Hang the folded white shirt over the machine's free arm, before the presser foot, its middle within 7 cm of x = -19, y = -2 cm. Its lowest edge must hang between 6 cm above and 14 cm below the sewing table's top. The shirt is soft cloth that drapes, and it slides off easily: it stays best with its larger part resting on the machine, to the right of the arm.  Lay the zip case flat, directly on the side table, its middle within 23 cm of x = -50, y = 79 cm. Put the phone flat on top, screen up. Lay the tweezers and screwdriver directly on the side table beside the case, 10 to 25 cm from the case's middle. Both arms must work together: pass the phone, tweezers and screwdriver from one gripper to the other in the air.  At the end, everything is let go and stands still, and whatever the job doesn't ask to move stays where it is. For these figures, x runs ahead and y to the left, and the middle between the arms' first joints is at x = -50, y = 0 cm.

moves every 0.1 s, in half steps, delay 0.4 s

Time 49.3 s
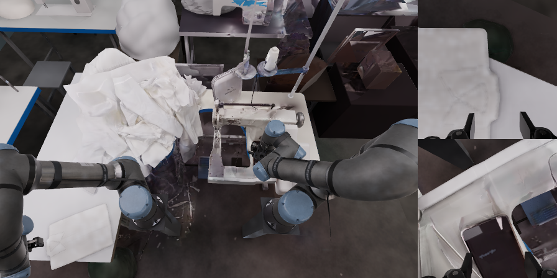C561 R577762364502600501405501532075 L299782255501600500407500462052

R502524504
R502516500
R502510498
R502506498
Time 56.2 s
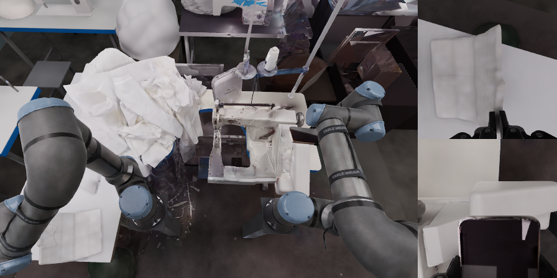C561 R622707362483599500496500400081 L323744265500600500404500474008

L530340551500554500492
L535334559500568500492
L545336578500586500492
L556340595500600500492
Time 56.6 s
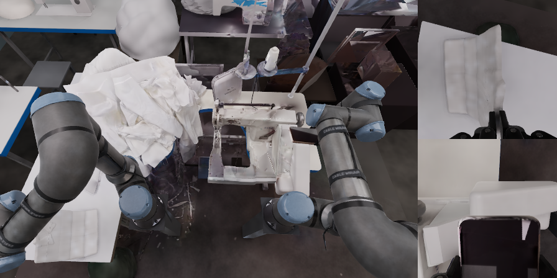C561 R622707362483599500496500400081 L324730268500600500402500483008

L570356621500618500492
L582368642500630500492
L596392663500646500492
L605412678500656500492
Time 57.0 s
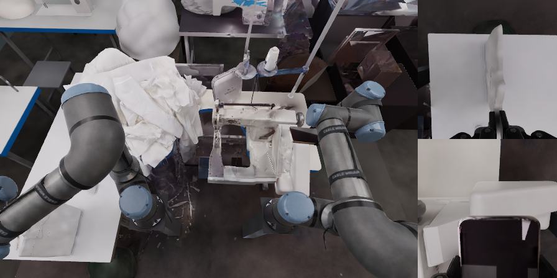C561 R622707362483599500496500400081 L329710277500600500401500516008

L612428689500662500492
L618438693500666500492
L630446692500666502492
L640452689500662502492
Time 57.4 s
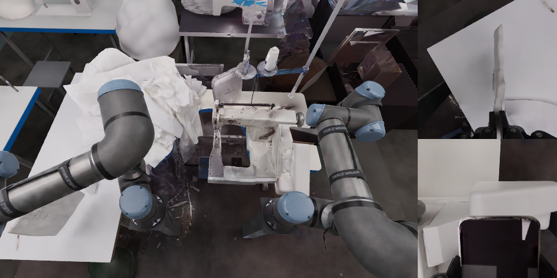C561 R622707362483599500496500400081 L338697293500600500421500562008

L655460680500652502492
L668468671500644500492
L685478655500632500492
L697484640498624500492
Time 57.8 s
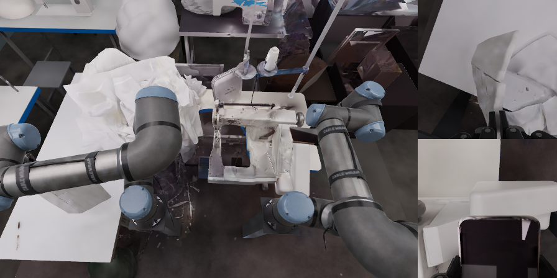C561 R622707362483599500496500400081 L352690317500600500479500598008

L710494621498620500492
L718502603498616500492
L725510586500612500492
L731516570500610500492
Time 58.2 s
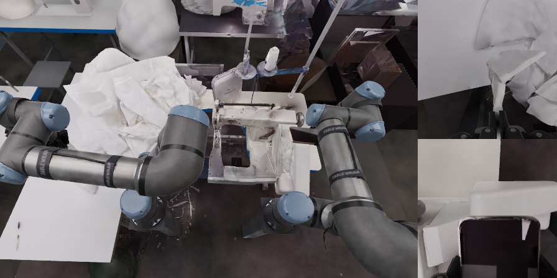C561 R622707362483599500496500400081 L375685340500600500543500590008

L734524559500602500492
L736530551500596500492
L735542543500584498492
L732552536500574500492
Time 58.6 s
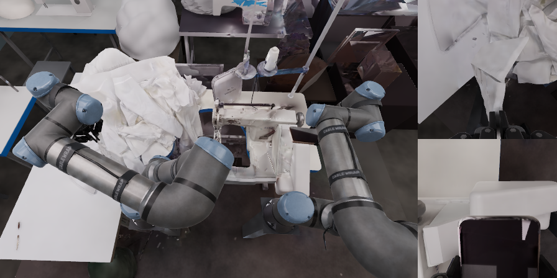C561 R622707362483599500496500400081 L398686351500600500576500565008

L726568528500560500492
L721582521500552500492
L712598513498544500492
L706610506498538500492
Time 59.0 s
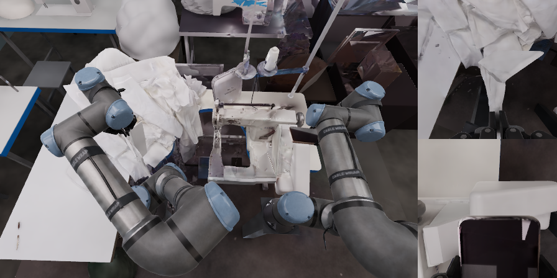C561 R622707362483599500496500400081 L427689357500600500595500531008

L697622499498532500492
L691628495500528500492
L688632490500522500492
L684634488500516500492
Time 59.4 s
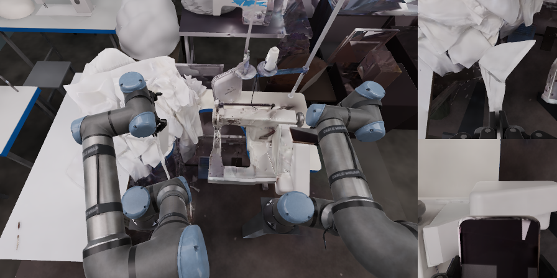C561 R622707362483599500496500400081 L453699361500600500599500510007

L682632488500510500492
L680632486500506500492
L678630485
L678628485
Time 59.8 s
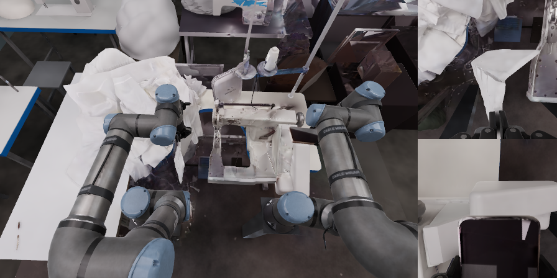C561 R622707362483599500496500400081 L476714361500600500600500499007

L674626487
L672624487
L669620491
L665618490
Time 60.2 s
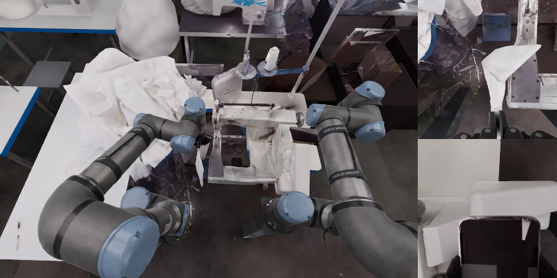C561 R622707362483599500496500400081 L497730360500600500600500497007

L659614490
L656612490
L651610491
L647608491
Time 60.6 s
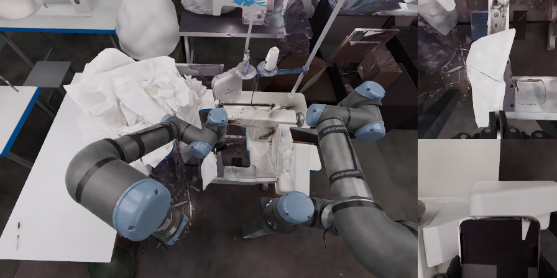C561 R622707362483599500496500400081 L520746359500600500600500496007

L643604492
L639602492
L627594493
L615586494
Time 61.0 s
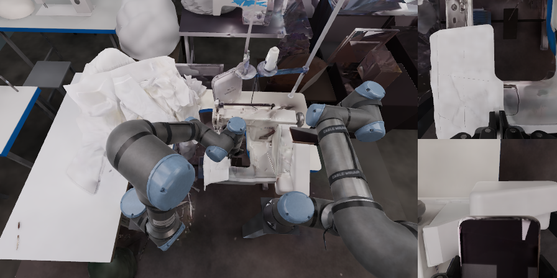C561 R622707362483599500496500400081 L539759358500600500600500496007

L591570494
L571554494
L545536496
L526522496
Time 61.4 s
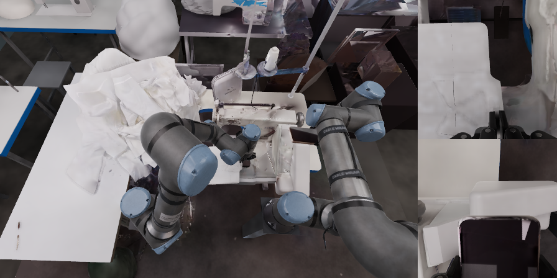C561 R622707362483599500496500400081 L553769357500600500600500496007

L514512499
L508506499
L504504498
hold
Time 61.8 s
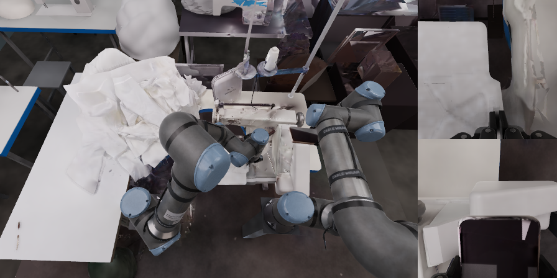C561 R622707362483599500496500400081 L561775357500600500600500496007

hold
hold
hold
hold
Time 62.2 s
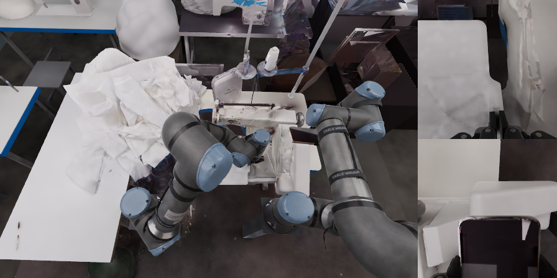C561 R622707362483599500496500400081 L562776357500600500600500496007

hold
L498498502500500500523
L498498502500500500523
L498498502500500500523
L498498502500500500523
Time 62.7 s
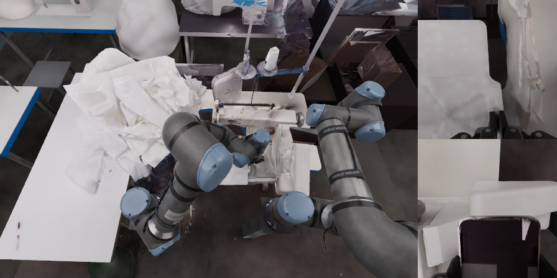C561 R622707362483599500496500400081 L562776357500600500600500496007

L498486502500500500516
L498472500
L496432500500500500505
L494398499500500500505
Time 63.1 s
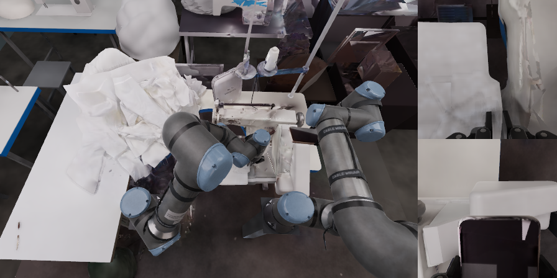C561 R622707362483599500496500400081 L561776357500600500600500497030

L486356505500500500508
L479324510500500500507
L462304521500498500509
L449292532500498500508
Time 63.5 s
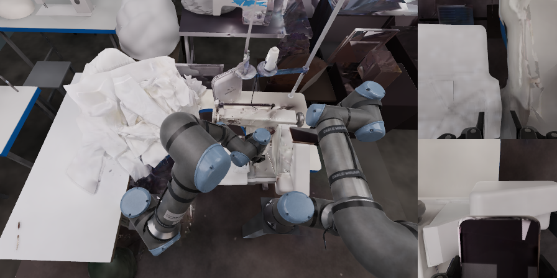C561 R622707362483599500496500400081 L561769357500600500600500497032

L425290550500486500510
L406292564500476500509
L387298580500456500511
L373302593500440498509
